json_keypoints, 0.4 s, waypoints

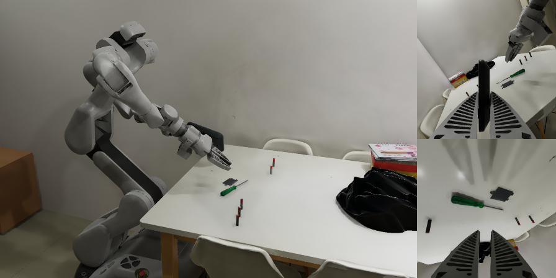R 486 -87 116, 69 33 -65, -23 94 24, 23. L 235 142 148, 96 -23 -16, -28 -84 -47, 23. Camera 967 -1675 838, -32 89 -34, 94 34 0
{"right": {"points": [403.5, -126.5, 194.1, 490.7, -106.6, 111.3, 480.8, -66.5, 121.5]}, "left": {"points": [120.0, 170.5, 166.6, 229.1, 124.4, 137.8, 241.1, 160.2, 157.9]}}

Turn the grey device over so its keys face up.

{"right": {"points": [403.5, -126.4, 194.3, 490.9, -107.4, 111.3, 480.7, -65.7, 121.8]}, "left": {"points": [122.8, 171.4, 172.7, 236.6, 142.1, 146.4, 240.2, 145.8, 165.8]}}
